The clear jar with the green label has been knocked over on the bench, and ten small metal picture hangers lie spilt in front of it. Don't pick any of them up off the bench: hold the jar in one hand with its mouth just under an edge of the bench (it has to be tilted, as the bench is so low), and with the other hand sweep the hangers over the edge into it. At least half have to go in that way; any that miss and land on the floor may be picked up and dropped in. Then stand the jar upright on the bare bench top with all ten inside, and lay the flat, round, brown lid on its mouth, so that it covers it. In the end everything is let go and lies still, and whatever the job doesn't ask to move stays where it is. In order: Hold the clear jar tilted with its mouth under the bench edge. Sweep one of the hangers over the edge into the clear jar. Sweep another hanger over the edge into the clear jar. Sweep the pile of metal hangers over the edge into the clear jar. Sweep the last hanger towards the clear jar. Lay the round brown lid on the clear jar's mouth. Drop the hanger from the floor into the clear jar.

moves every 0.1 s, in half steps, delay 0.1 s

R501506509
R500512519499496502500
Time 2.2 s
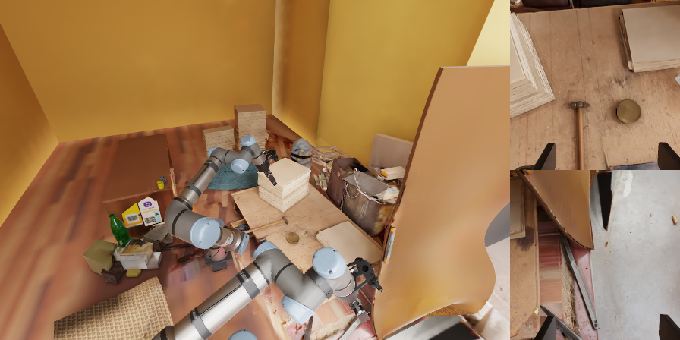C532 R582698358546588515529502404088 L525700531545588514533498406087

R504530547497492503500
R505546573497488503500
R509572614496482507500
R510592645493478508500
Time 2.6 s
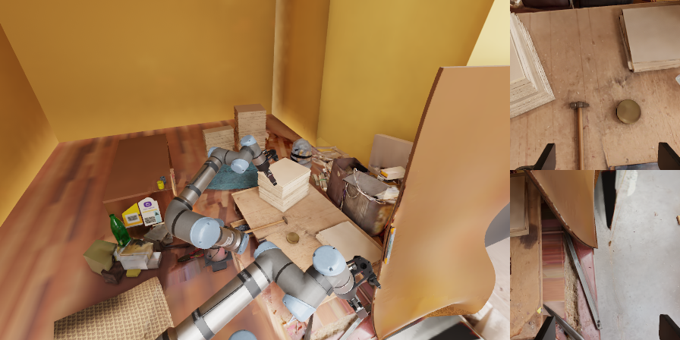C532 R583701364544588516532501405088 L525700531545588514533498406087

R511610675493472510500
R511622696493470510500
R511630708490468512500
R512634715490466512500
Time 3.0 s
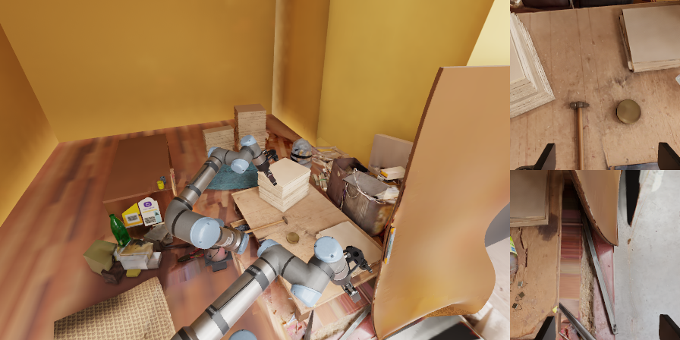C532 R585714385538591518543500410088 L525700531545588514533498406087

R511638717490466512500
R510638719490466512500
R510640719492464512500
R510640721492464512500
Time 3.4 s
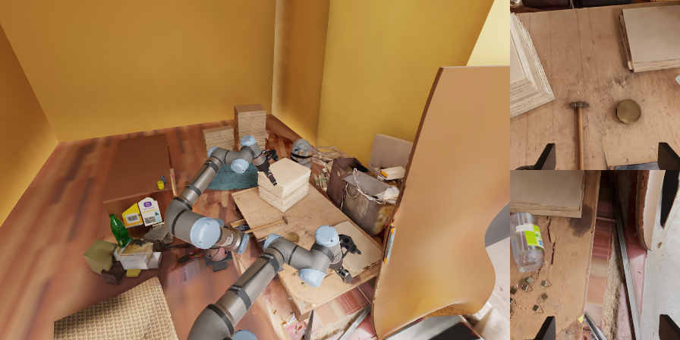C532 R586731411531593519555499417088 L525700531545588514533498406087

R511640717492466512500
R512644713492466512500
R514646693493470510500
R515646676493474510500
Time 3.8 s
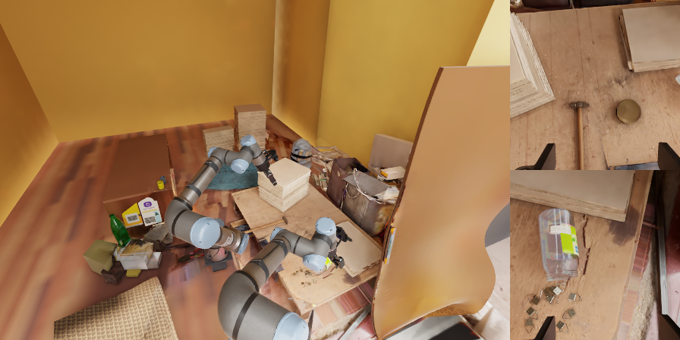C532 R588748437523595520567499425088 L525700531545588514533498406087

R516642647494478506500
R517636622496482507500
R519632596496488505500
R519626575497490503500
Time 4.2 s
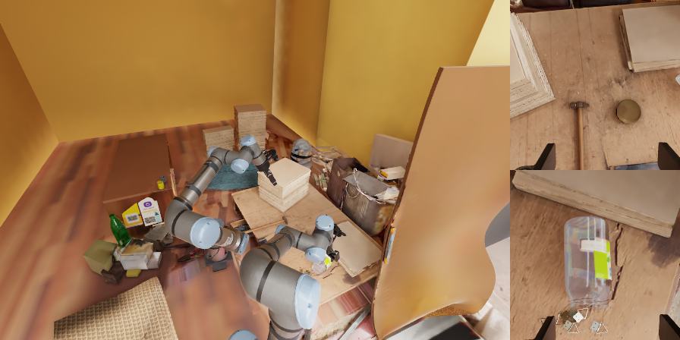C532 R590764454519596519573500432088 L525700531545588514533498406087

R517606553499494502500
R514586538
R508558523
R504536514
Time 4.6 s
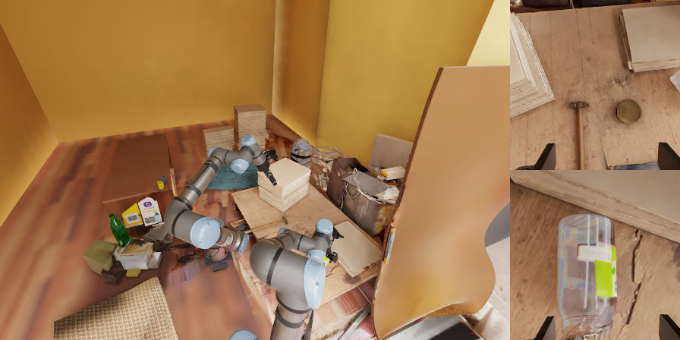C532 R592775460517597519574500433088 L525700531545588514533498406087

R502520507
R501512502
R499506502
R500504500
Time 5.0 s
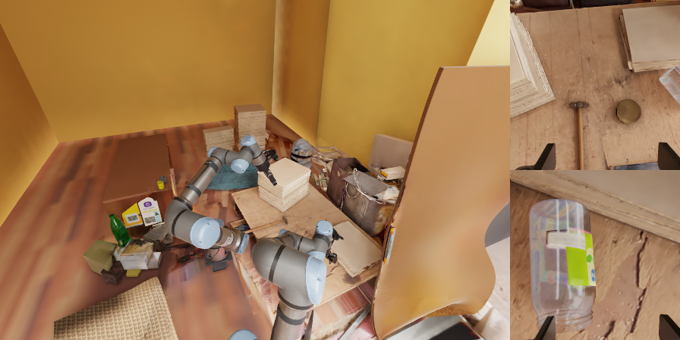C532 R592779461517596520575500433088 L525700531545588514533498406087

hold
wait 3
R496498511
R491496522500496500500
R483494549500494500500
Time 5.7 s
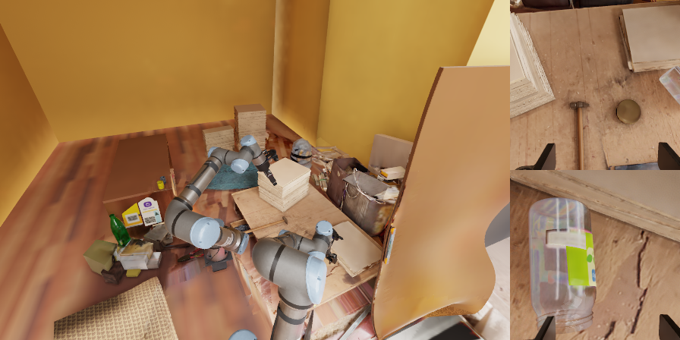C532 R592779461517597520575500434088 L525700531545588514533498406087

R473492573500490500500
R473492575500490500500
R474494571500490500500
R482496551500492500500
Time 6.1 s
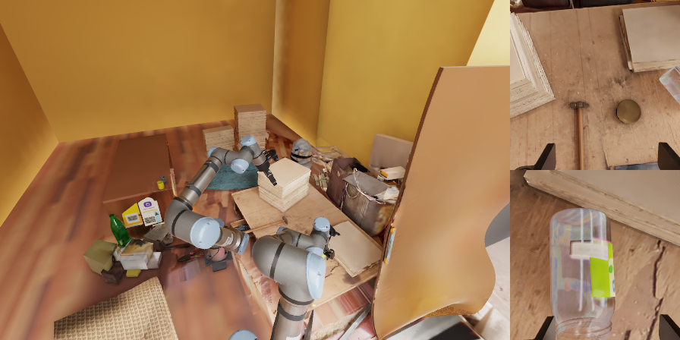C532 R589778469516597520577500437088 L525700531545588514533498406087

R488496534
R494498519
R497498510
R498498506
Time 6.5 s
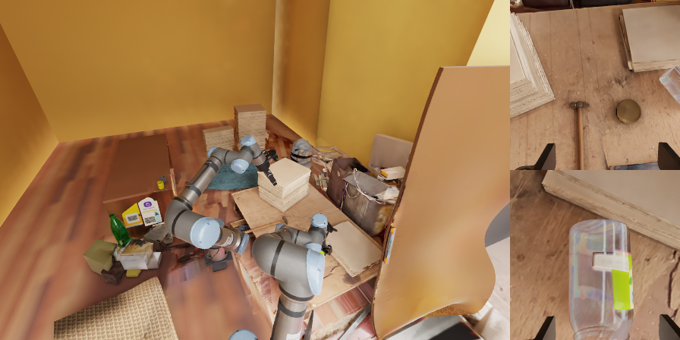C532 R588778473516597521579500438088 L525700531545588514533498406087

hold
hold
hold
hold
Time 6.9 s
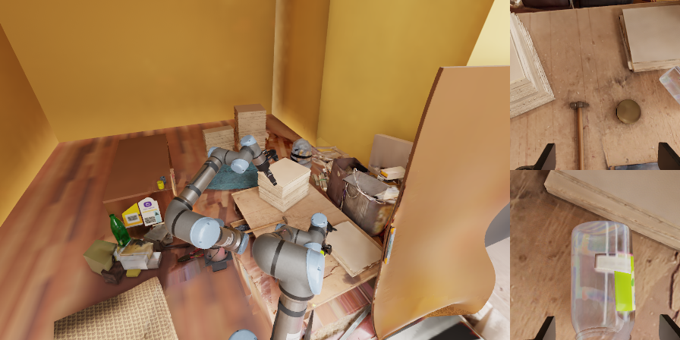C532 R588778473516597521579500438088 L525700531545588514533498406087

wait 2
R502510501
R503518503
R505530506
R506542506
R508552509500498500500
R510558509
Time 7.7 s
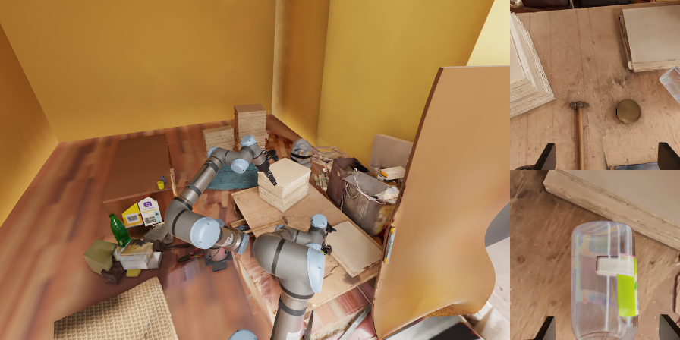C532 R588782474516597521579500439088 L525700531545588514533498406087

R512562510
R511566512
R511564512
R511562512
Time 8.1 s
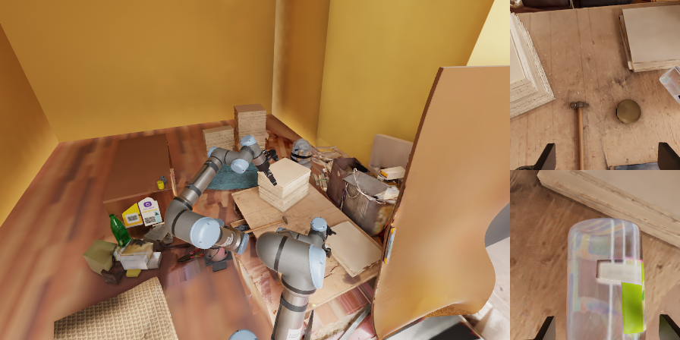C532 R590789476516597521579500439088 L525700531545588514533498406087

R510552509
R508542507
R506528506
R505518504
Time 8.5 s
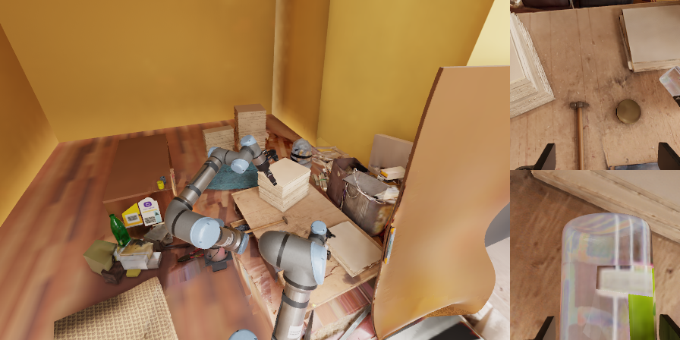C532 R590795477516597521579500439088 L525700531545588514533498406087

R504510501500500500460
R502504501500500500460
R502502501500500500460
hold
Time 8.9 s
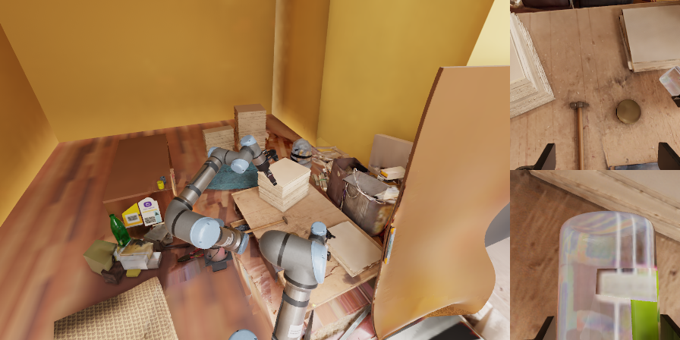C532 R591796477516597521579500439077 L525700531545588514533498406087

R500500500500500500460
R501500498500500500460
R501500498500500500460
hold
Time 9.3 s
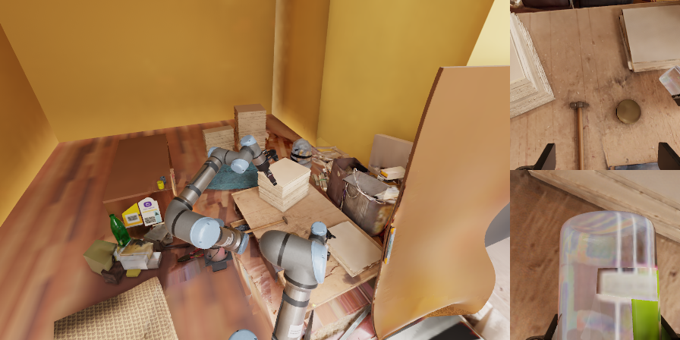C532 R591796477516597521579500439077 L525700531545588514533498405087

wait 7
R498486499 L504504495499504502500
R498474499 L505510489501508502500
R499442496500504500490 L515522473502518507492
R502410494502506501490 L521534460503528509492
R506398479503520503490 L533554439505542516483
R509396463507534504490 L543570421506554521483
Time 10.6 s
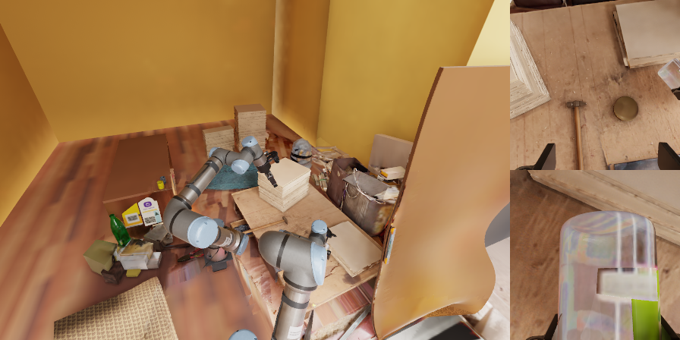C532 R591790476515597520578500438077 L527702528543589511525500403080

R515422429512562510490 L552586405508566523479
R521446404515584513490 L558596392508574528480
R525472378520604517490 L562602385510580528477
R527488364521616519490 L564604381510582530478
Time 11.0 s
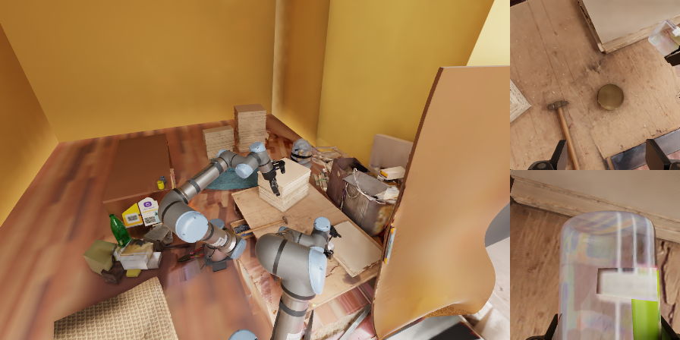C532 R592782469517596520563506423077 L532711518537593504501504400065

R529498356523622520490 L565606378512582531477
R529504352523626520490 L565606378512582531478
R530506348523628520490 L565604376510580528477
R530508348523630520490 L564602373510578528478
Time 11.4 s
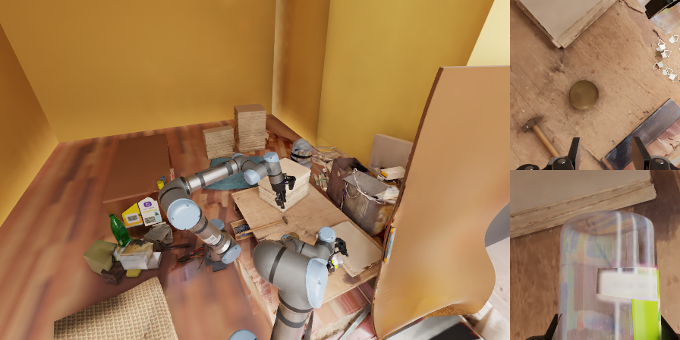C532 R596782450519596520511518402077 L541725502523597497463506407038

R530508348525630520490 L565598371509574524477
R530508348525630520490 L567592370510570522478
R530510348525628520490 L568588366511568520485
R527514349527626521490 L569586362509564519487
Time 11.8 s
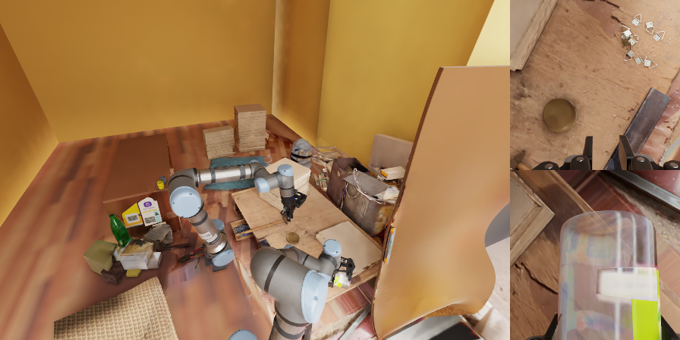C532 R600783431521596518458526413077 L549737487512599495436504423017

R522528354533618516490 L572584355509562517500
R516540360538610514490 L571582350510558516500
R507566366548598506490 L570576352509552513500
R499588372557590499490 L567570357508546509500
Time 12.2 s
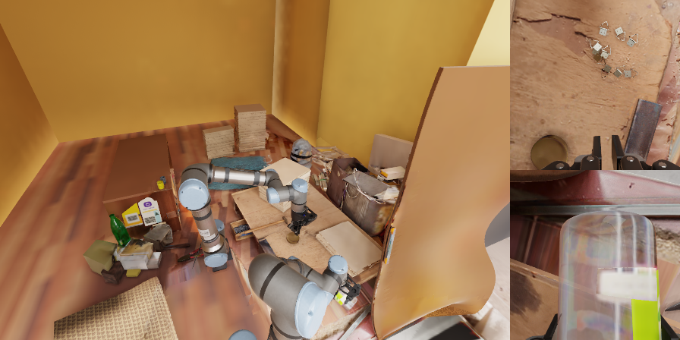C532 R602787414524595520421531448077 L557747470503600497419501442013

R491604386561572492490 L560558374506536506500
R483614399564558484490 L550548390505530504500
R482596423553540483490 L538536416503522503500
R480578442543528484490 L530526436503516503500
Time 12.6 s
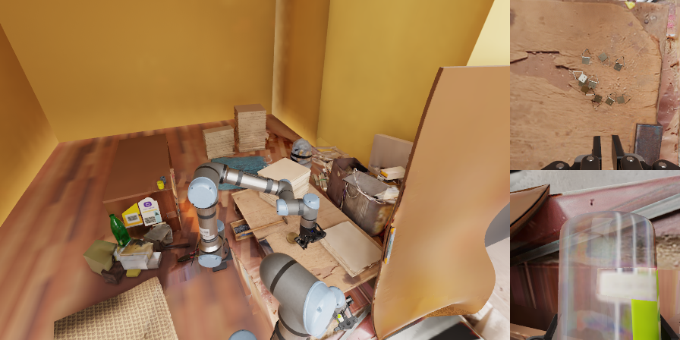C532 R602799402534588533412542478077 L563753456500600499412500453013

R485550462529518488490 L519516460502510501500
R489530476517510491490 L511510476
R493514488510506495490 L506504487
R497506495505502497490 L504502493
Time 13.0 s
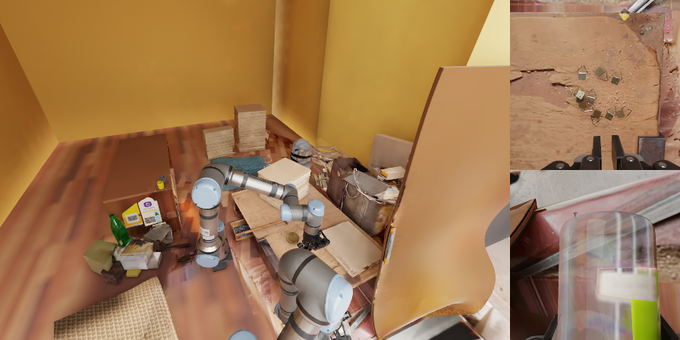C532 R600806396543580541413549493077 L566756450500600500409500458013

L503500497
hold
hold
hold
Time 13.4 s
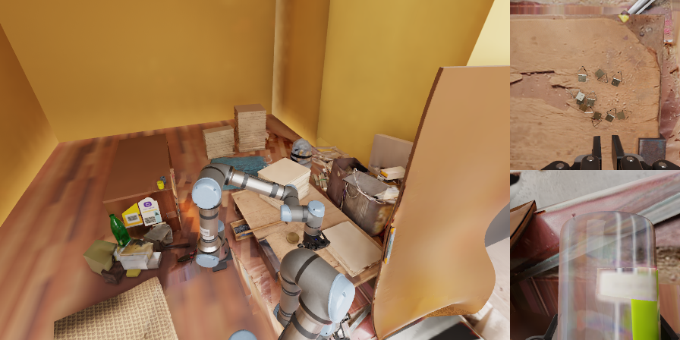C532 R600807396543580542414550494077 L566756450500600500409500458013

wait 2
L502512492
L504522487
L509556463
L513588445
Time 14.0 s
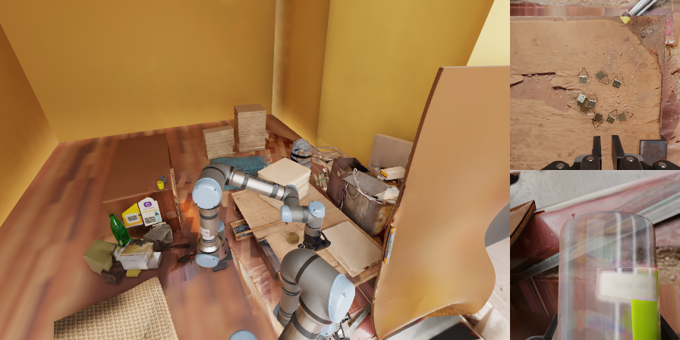C532 R600807396543580542413550494077 L567757449500600500409500458013

L518628420
L524660401
L525672391499502502500
L526678389
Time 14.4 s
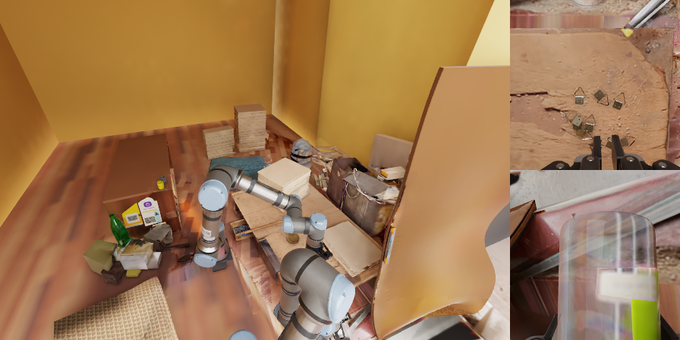C532 R600807396543580542413550494077 L570772439500600500409500458013

L521660404
L516640419
L512610439
L512588455
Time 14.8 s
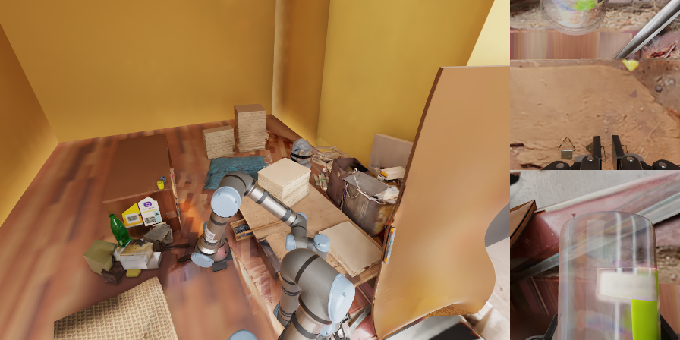C532 R600807396543580542414550494077 L573791428500600500409500459013

L507558471
L505536483
L500520492
L499510496
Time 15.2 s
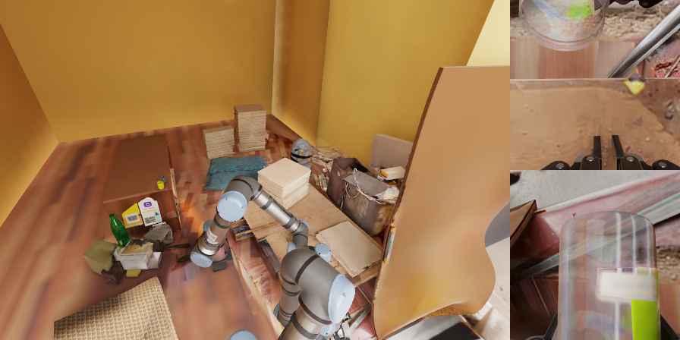C532 R600807396543580542414550494077 L574797425500600500409500459013

L499504498
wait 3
R492508498 L500504500
R486514498 L500508500
R467532498 L499512502
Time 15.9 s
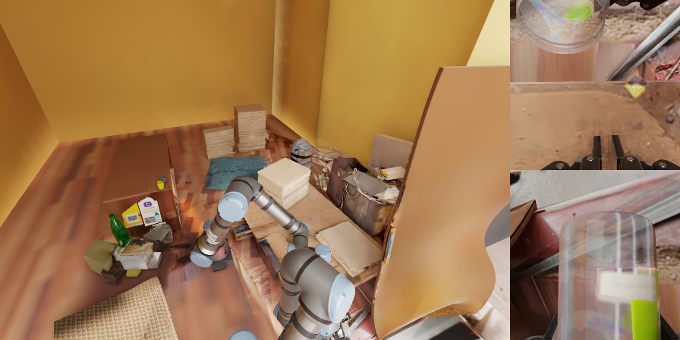C532 R600807396543580542414550494077 L574798424500600500409500459013

R451548497500502500490 L499514502
R441554501 L499512502
R439556502 L499512502
R450544508 L499510502
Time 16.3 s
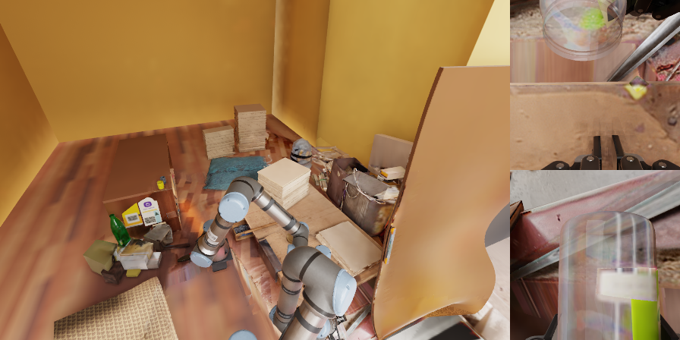C532 R594813396544580542414550495077 L574800424500600500409499459013

R461534511 L499508502
R473522515 L499506502
R480516519 L500506500
R487510515 L500504500
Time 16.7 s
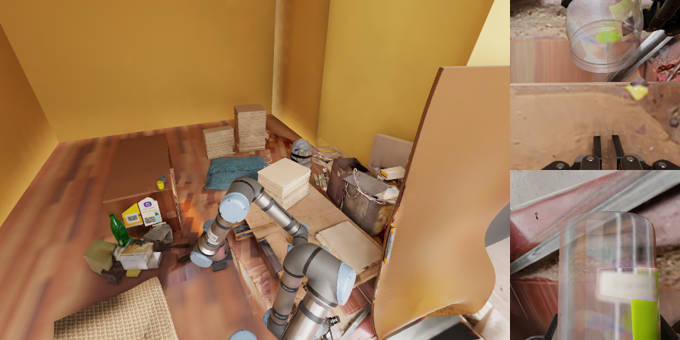C532 R589816398544580542414550495077 L574801424500600500409499459013

R491506510
R494504505
R498502501
hold
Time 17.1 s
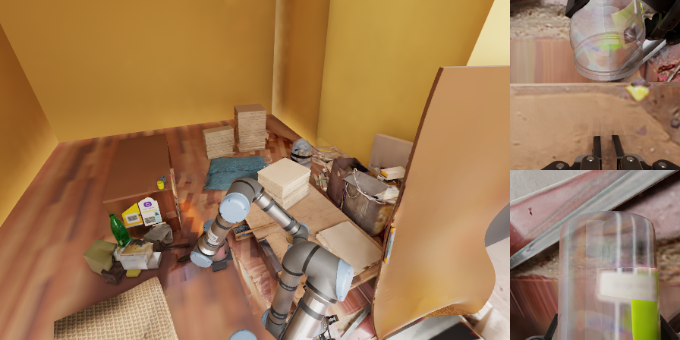C532 R588817399544580542414550495077 L574801424500600500409500459013

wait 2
L499488502
L499474502
L488458517
L480442531
L454450569501494498500
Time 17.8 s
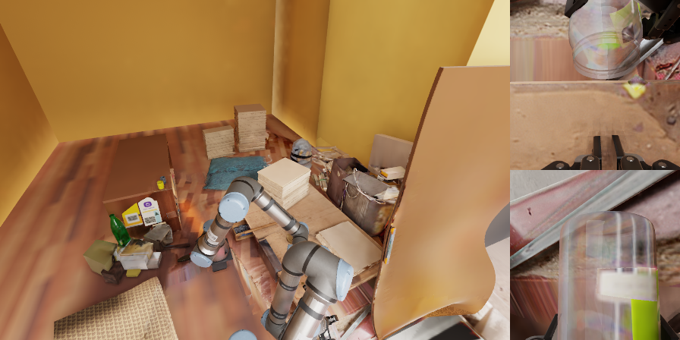C532 R588817399544580542414550495077 L573798425499600500409499459013

L427464603500492500500
L402478635500488500500
L386488660501486498500
L380494668501486498500
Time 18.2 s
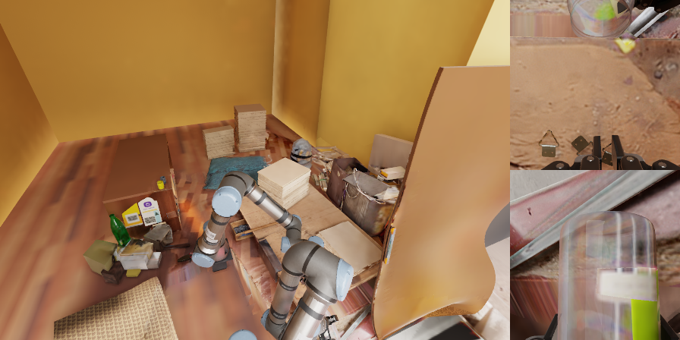C532 R588817399544580542414550495077 L564794438499600500410499456013

L377496669501486498500
L398506642500488500500
L417514615500490500500
L446528575500494500500
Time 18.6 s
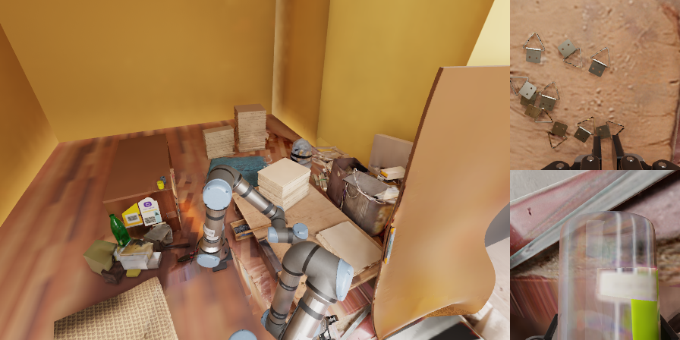C532 R588817399544580542414550495077 L550794457500600500413499451013

L465542546
L482540526
L491534514
L496526507
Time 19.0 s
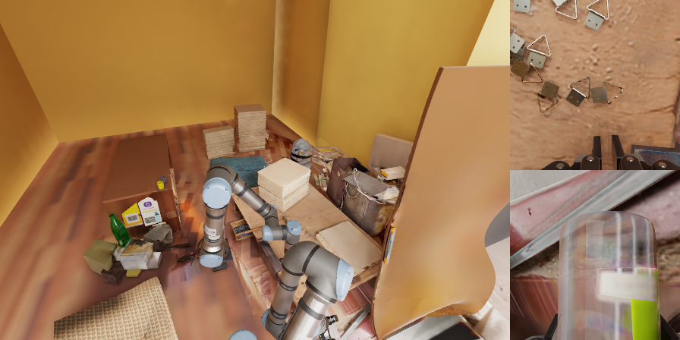C532 R588817399544580542414550495077 L546799462500600500414500450013

L499518504
L499512502
L499506502
hold
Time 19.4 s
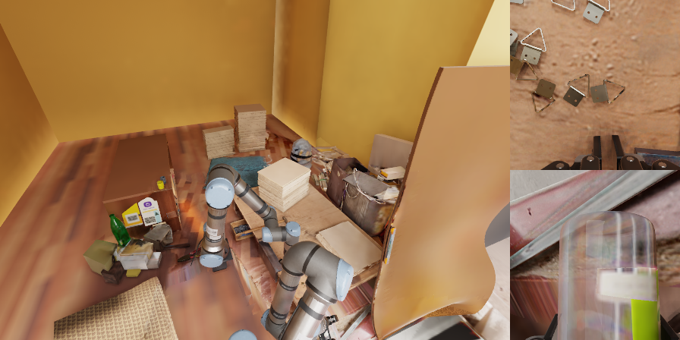C532 R588817399544580542414550495077 L546801462500600500414500450013

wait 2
L498498501
L498494501
L497490503
L497490503
L499492502
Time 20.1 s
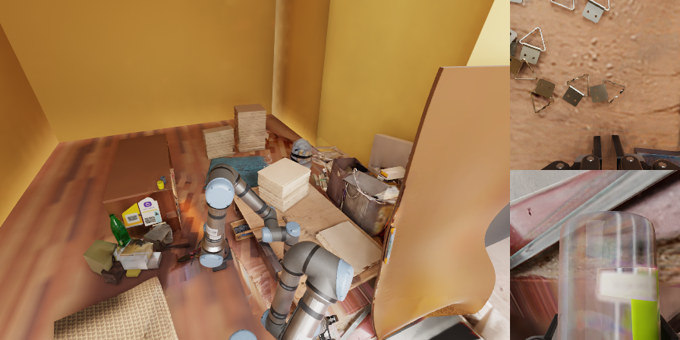C532 R588817399544580542414550495077 L546801462500600500414500450013

L499494502
L501496502
L502496501
hold
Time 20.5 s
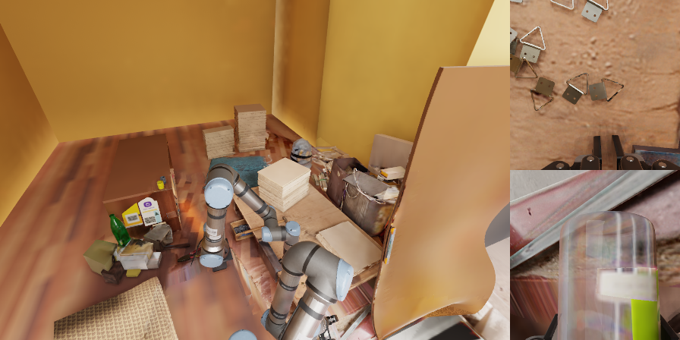C532 R588817399544580542414550495077 L546800463500600500414499450013

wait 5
R501500502 L502504494
R505500504 L505508489
R505500504 L510508480
R503500503 L514508475
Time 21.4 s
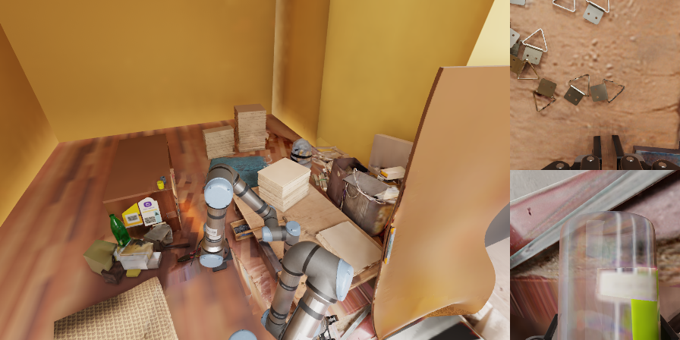C532 R588817399544580542414550495077 L547800462500600500414500450013

L518506470
L521504467
L522504463
L522502461
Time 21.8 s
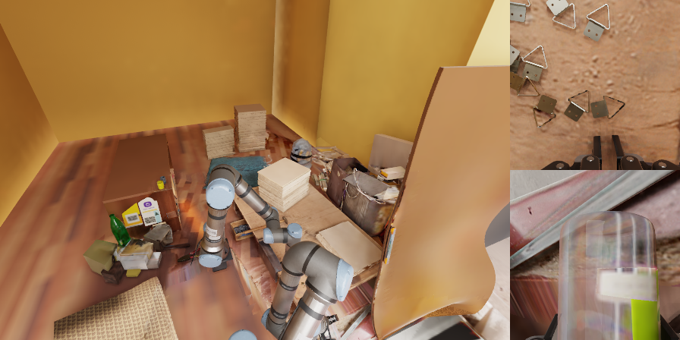C532 R589817399544580542414550495077 L549801458500600500414500450013

L524502457
L524502455
L525502451
L528504450
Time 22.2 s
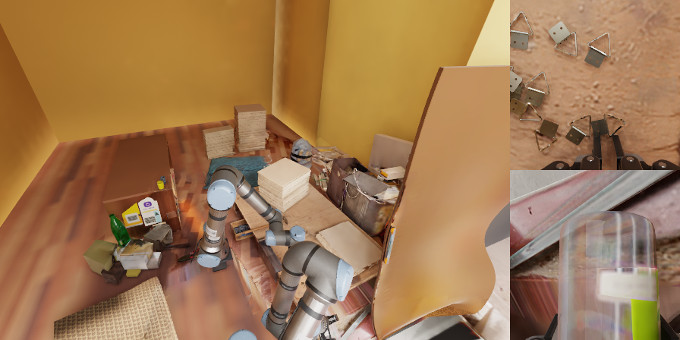C532 R589817399544580542414550495077 L552801453500600500414500450013

L529504446
L532504445
L533502441
L534502437
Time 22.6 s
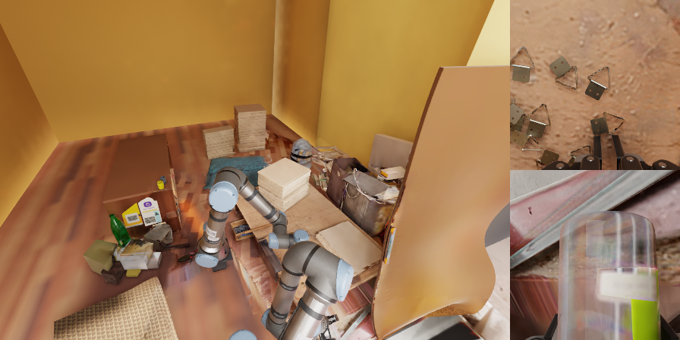C532 R589817399544580542414550495077 L555801448500600500414500450013

L537502434
L538502432
L539502428
L541502427500498500500
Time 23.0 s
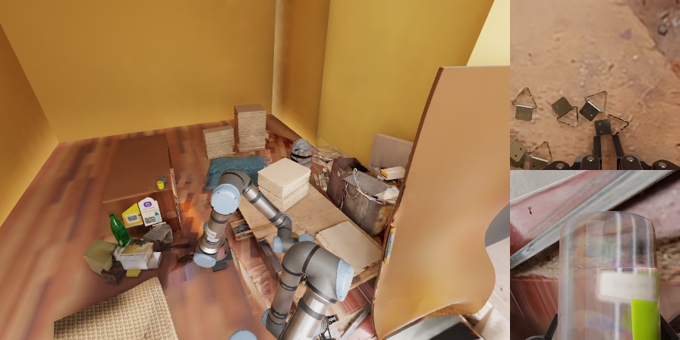C532 R589817399544580542414550495077 L560801440500600500414500450013

L542502423
L545502422
L545504422
L545504420502498501500
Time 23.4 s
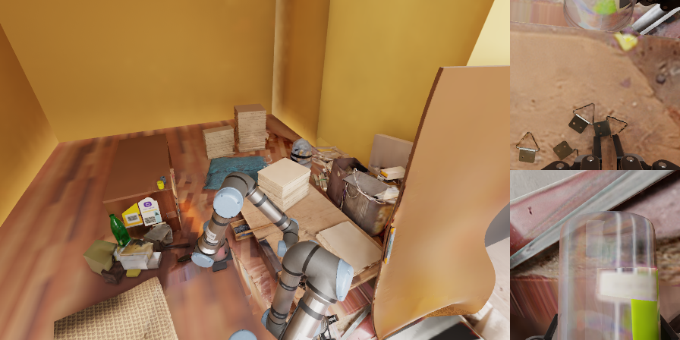C532 R589817399544580542414550495077 L566801430500600500414500449013

L545504420
L545504420
L546504418
L546504418
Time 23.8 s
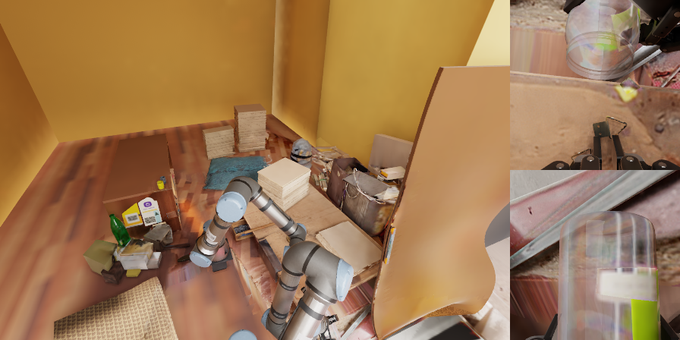C532 R589817399544580542414550495077 L572801420500600500414501448013

L539504428
L533504439
L521494460
L511484478
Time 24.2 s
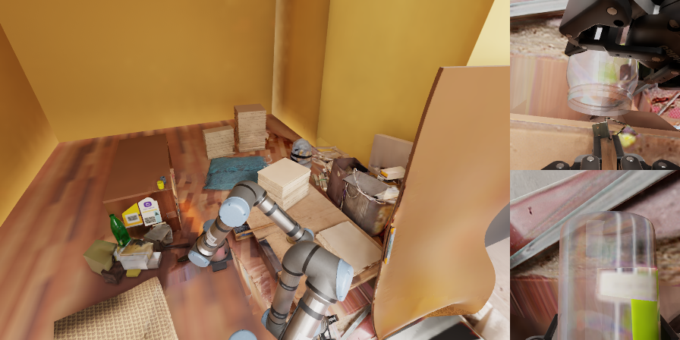C532 R589817399544580542414550495077 L576800413500600500414501448013

L500458506499502502511
L491436529499502502511
L480404565500506500511
L472380598498508499511
